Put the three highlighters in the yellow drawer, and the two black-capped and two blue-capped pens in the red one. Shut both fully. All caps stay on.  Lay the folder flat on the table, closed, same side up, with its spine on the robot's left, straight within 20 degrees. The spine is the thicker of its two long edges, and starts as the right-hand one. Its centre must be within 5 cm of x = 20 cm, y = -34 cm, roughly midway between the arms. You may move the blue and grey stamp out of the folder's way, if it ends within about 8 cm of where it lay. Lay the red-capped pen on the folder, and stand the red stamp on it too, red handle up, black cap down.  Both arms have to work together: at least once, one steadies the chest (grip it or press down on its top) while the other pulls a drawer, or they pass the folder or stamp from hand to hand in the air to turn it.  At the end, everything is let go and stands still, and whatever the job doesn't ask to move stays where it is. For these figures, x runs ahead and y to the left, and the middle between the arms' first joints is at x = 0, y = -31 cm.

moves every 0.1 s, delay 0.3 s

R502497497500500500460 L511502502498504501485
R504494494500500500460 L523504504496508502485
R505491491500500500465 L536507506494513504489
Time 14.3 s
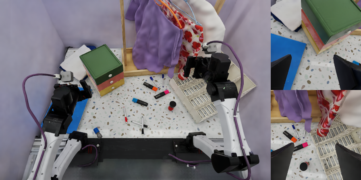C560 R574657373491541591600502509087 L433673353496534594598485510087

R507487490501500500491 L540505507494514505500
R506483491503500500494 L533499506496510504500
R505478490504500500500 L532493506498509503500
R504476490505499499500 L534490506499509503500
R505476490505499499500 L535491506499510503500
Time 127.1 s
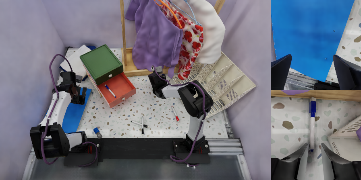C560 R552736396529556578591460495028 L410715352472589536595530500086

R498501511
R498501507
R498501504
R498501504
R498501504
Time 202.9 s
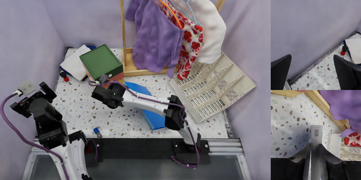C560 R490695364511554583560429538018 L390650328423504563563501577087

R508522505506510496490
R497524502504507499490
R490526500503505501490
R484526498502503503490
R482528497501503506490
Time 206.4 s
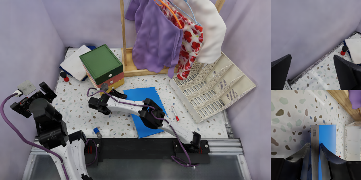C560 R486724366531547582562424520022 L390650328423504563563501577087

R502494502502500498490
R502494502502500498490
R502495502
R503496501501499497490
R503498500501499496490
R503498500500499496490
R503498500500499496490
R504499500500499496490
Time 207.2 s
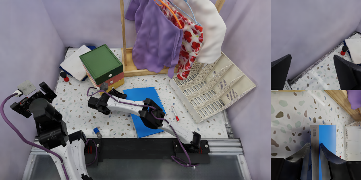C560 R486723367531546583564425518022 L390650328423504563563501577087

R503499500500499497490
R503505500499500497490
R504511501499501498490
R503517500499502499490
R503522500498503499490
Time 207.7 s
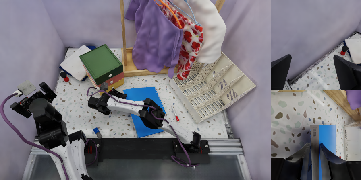C560 R486723367531546583563425518022 L390650328423504563563501577087

R502525500498504500490
R502525500498504502490
R501520499497504504490
R500517498496504506490
R499516498496504506523
R499516497496503506523
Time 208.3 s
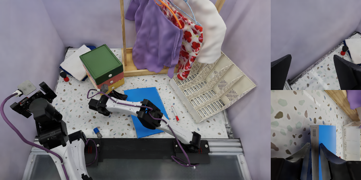C560 R487727368534542584560421515022 L390650328423504563563501577087

R499515497496503505521
R503512496494501500500
R506511495493500497500
R506509496493500496500
R506507497495499495500
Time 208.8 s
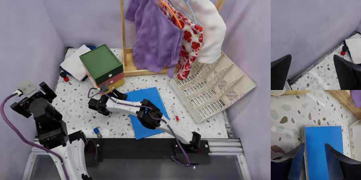C560 R485728368533543584567427511044 L390650328423504563563501577087

R501504491496496495500
R496501487498493495500
R493492482499490497500 L498506511497502498485
R489479481501488500500 L496513522493503495485
R493462479499488506500 L494520534489505492489
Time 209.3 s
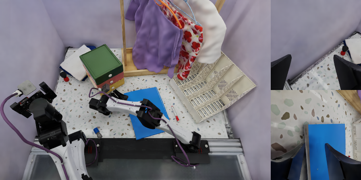C560 R486732367534547581566426515044 L390650328423504563563501577087

R500450481498489510500 L493523541487507490500
R505442485497491513500 L494520539489507490500
R514446490496495516500 L497517536492507490500
R522457492493499517500 L497515534493506490500
R531471492490501516500 L497514534493506490500
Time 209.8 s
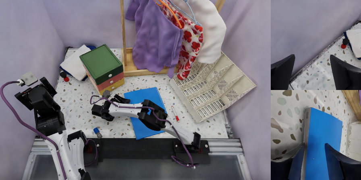C560 R490730360528550582559423526044 L388657339426519565567508574073

R522481495492502513500 L498508524496504492500
R525485497492502513496 L498510524496504492500
R526488495492502514500 L498513525495504492500
R536490492491503514500 L497511530495504491500
R526485496494502513500 L497510525496503492500
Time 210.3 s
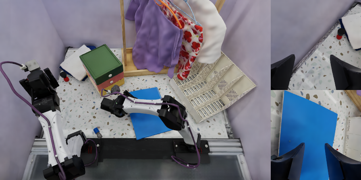C560 R501718356521561576569435533043 L386666353435538566574511566073

R524485497494502515500 L498514525495504492500
R525491496494502514500 L498514526495504491500
R535496493491502514500 L497514532494505491500
R526493496494502512500 L497512526495503492500
R524493496494501514500 L498516525494503492500
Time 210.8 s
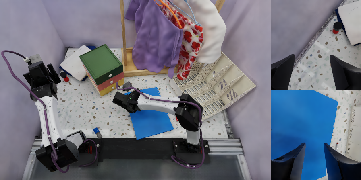C560 R515718354519572567577447535040 L384674363443551564578512561073

R524495495495500514500 L498515525494504492500
R533500492493501514500 L496517532493505491500
R525496496495501512500 L497515525494504492500
R522496497496500513500 L499518523493504492500
R523500495495500513500 L499518523493504492500
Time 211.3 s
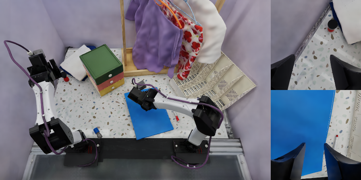C560 R531719351515581557584459536040 L382682375451563560583511555073

R532505492493500513500 L497519529492505491500
R525500495496500512500 L498518523493504492500
R521501495496499513500 L499522521492505492500
R521505494496498513500 L501522520492506492500
R528510491495499513500 L498523526492506492500
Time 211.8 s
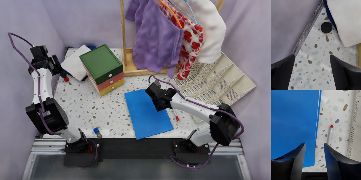C560 R547721348510588547591473532040 L380691387461574555586508550073

R522506495497499511500 L499520520493505493500
R517510496498498512500 L500524517491505493500
R514514497498497513500 L501523514491506493500
R518520495497498513500 L500522518492506493500
R511513499499497510500 L501519511494505494500
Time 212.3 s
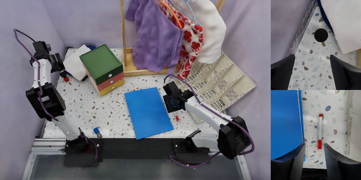C560 R560724344502592539595486527040 L379702397470582549589506545073

R499511506503494509500 L503518506494504494500
R493512510505493507500 L503514503495504495500
R493515510505495505500 L501510506496503496500
R495514510504496504500 L501510505496503496500
R495511512505497503500 L502510502496503496500
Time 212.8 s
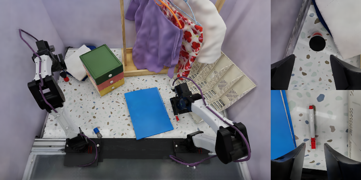C560 R567731341494595531597498524040 L378711403478588543592504540073

R495506512505497503500 L502506500497502496500
R495505511505497503500 L502504499497502497500
R495505510505497503500 L502503500498502497500
R495507509505498502500 L501505501498502497500
R495509508504498502500 L501507501497502497500
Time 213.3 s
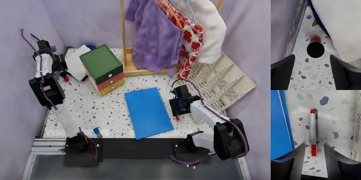C560 R567736341492595531597500526040 L378715406482590540593502538073

R495507509504498502500 L501507500497501497500
R495503509505498502500 L501504499498501497500
R495500508505498502500 L502501497498501498500
R495500508505498502500 L502498497
R495500508505498502500 L501498497
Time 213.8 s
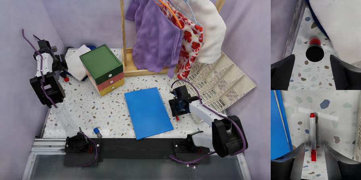C560 R567739342492595531597500526040 L378718407483591539593502536073

R495500508505498502500 L501498498
R495500508505498502500 L501499498
R495500508505498502500 L501500498
R495500508505498502500 L501501498
R495500508505498502500 L501502498
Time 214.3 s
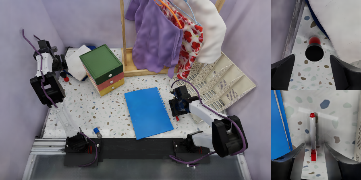C560 R567739342492595531597500526040 L378717407484591538593501536073

R495500508505498502500
R495500508505498502500
R495500508505498502500
R495499508505498502460 L500509500
R495497508505498502460 L501516499
R496497507504498502474 L501518499
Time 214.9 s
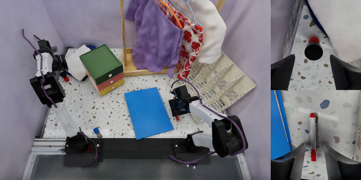C560 R567739342492595531597500526040 L379717407485591538594501535073

R496497506504498502492 L501520499
R496497506504498502492 L499515503
R496497505504498502492 L498513504
R496497505504498502492 L499513503
R497498505503498502492 L499511503
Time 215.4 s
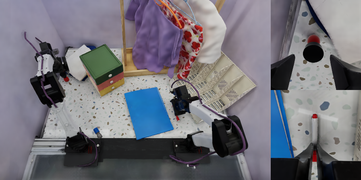C560 R567739343491594532597500526008 L379722405486592536594500535073

R497498505503498501492 L499512502
R497498505503499501492 L499512502
R499498503 L499513502
R499499501 L500511501
R500499500 L499507502
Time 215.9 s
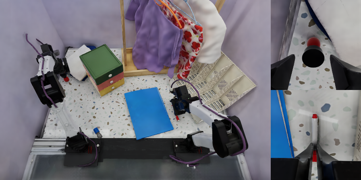C560 R566739343490594533596501527008 L379725406486592537594500535073

L499506501
L499505501
L499505501
L500505501
L500504500
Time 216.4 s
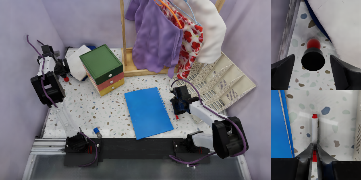C560 R566739344489593535596501527008 L379727406486592537594500535073

L500503500
hold
hold
hold
hold
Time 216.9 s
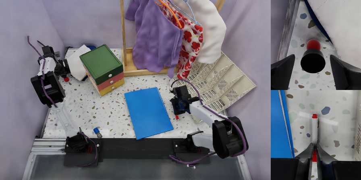C560 R566739344489593535596501527008 L379728406485592537594500535073

hold
hold
hold
hold
L500499500500500499460
